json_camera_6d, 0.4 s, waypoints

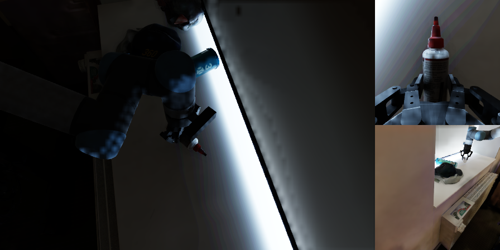R -17 24 710, 2 46 89, -68 66 -32, 37. Camera 702, 0 -45 -89
{"arm": {"position": [-0.017, 0.024, 0.710], "rotation": [0.736, 0.596, -0.321, -0.676, 0.661, -0.324], "gripper": 0.037}}

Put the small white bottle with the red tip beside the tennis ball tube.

{"arm": {"position": [-0.062, -0.036, 0.754], "rotation": [0.737, 0.594, -0.322, -0.676, 0.662, -0.325], "gripper": 0.025}}
